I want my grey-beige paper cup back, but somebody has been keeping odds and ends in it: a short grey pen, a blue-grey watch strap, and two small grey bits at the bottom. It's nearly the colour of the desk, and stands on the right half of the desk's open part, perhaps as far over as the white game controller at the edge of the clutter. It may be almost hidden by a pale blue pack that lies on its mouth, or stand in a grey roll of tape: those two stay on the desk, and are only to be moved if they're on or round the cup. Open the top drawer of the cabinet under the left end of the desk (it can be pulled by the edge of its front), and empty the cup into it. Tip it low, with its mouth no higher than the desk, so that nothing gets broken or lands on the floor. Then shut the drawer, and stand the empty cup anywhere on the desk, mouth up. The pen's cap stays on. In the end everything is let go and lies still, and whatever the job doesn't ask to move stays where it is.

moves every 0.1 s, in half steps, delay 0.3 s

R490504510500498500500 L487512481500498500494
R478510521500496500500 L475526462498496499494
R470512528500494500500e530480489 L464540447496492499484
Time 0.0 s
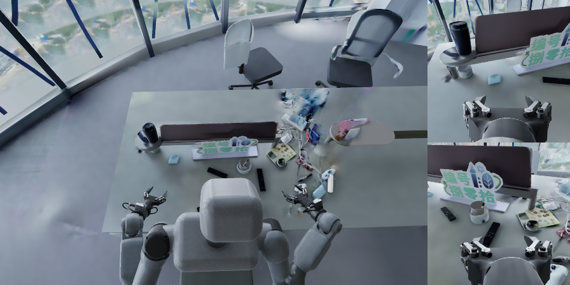C560 R611809349467559574591501540090e580787225 L420805348522557579596502472089e418763202

R468512531500492500500e539472484 L462540443497492500487e518442461
R468520521497490498500 L462540443496492499492e510438465
R467518525498492499500 L463542442494494501488
R469516527498492499500e530486502 L464538444497494500489
R469512529500492500500e535484503 L464540444496492499492
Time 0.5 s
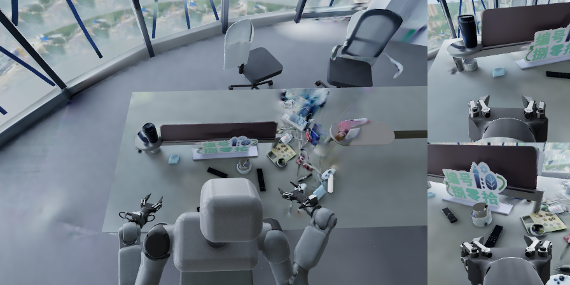C560 R605811355464558573590501544090e585785225 L414811339518557580597501477073e424755196

R470518525498492499500 L462540443496492499487e507456483
R469516527498492499500 L462538443496494499488e497452483
R469512529500492500500 L463542442494494501492
R471512531500494500500 L465538443496492499487
R471514531500494500500e522500518 L466540441496492499489e499464492
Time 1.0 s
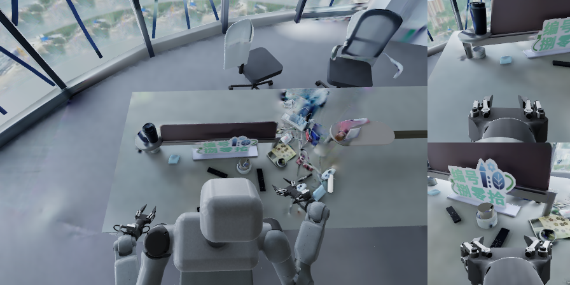C560 R598815362460559570587501549090e590784227 L404820325514559580598501482056e428745190

R469512529500492500500e523498519 L464540444497492500493e487462493
R470514528498492499500 L466540441496494499487
R471514531501494498500 L466540441497494498488
R469514529501494498500 L465538443497492498493
R469514529500492500500 L463540442496492499488e484476498
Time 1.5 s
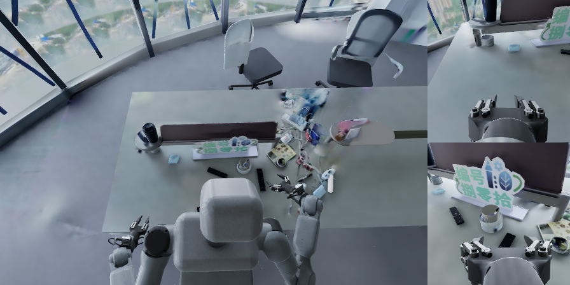C560 R591818368456559567584501554090e594785231 L396828313509561579599501487041e428738188

R471512531500492500500 L465538443496492499488e476472500
R471512531500494500500 L464540440496494499492
R469512529500494500500 L465540443497494500488
R471512531500492500500e519502531 L463540442496492499490
R471512531498492499500e522500531 L465538445497492498494e482492504
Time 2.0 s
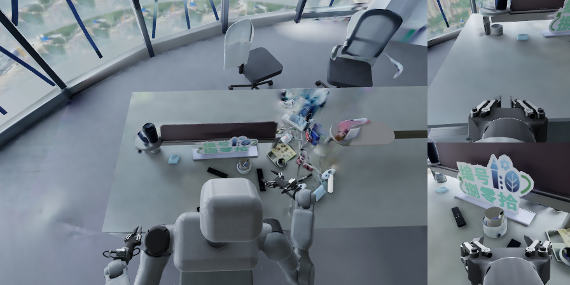C560 R583822376452559565581501559090e597787239 L387838298505562578600500494020e426734188

R471514531500494497500 L467546457498494499491e473504507
R469514532501494498500 L469560461497494500492
R470514528500492500500 L472560467497494500500
R472512529500492500500 L479562488
R472512532500494500500 L485568507
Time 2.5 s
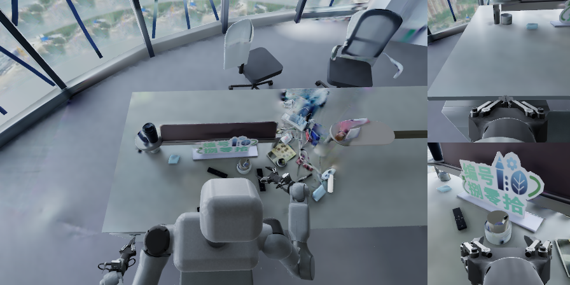C560 R575826384449560562577500564090e600789246 L378848285501564577600500499001e423735189

R472510529501494498500 L491566516
R482506519 L491542509e481530516
R487506515 L494534505e484522516
R487508515500498500500 L494534505
R485506514500496500500e512498518 L497534508
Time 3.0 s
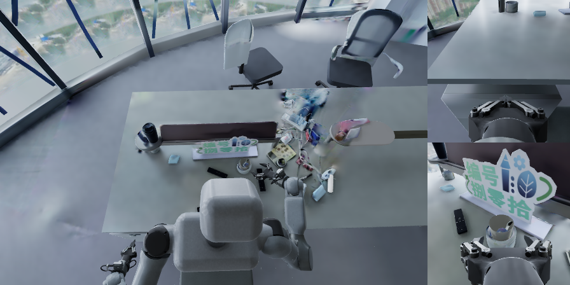C560 R568829390446560559573500568090e601791254 L374864284499565576600500501000e420746193

R489504512e513496517 L495528506
R493504510 L495522506
R494504508500498500500 L496518505
R495502506 L498514503
R496502505 L498512503
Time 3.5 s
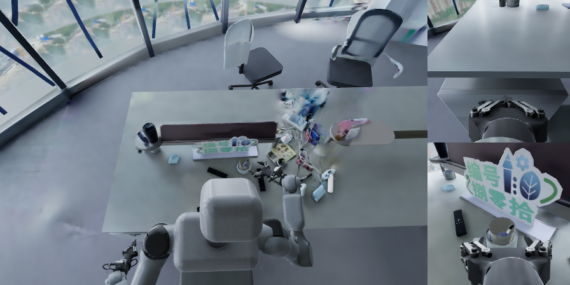C560 R565830393445560558572500569090e602791258 L373871286499565576600500501000e417752196

R495502504 L498510503
R495504504500498500500 L498510503
R496504505 L498512503
R498502503 L499508504
L500504503
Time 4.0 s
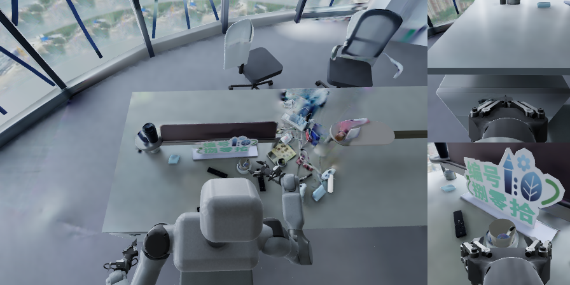C560 R564831395444560557571500570090e602791259 L372874286499565576600500501000e417754198

hold
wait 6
R486516512502500501500 L503508530500500500504
R475530524504500505500 L508518557497502500500
R477526518503500507500 L509510553
R479526519504500505500 L505516551
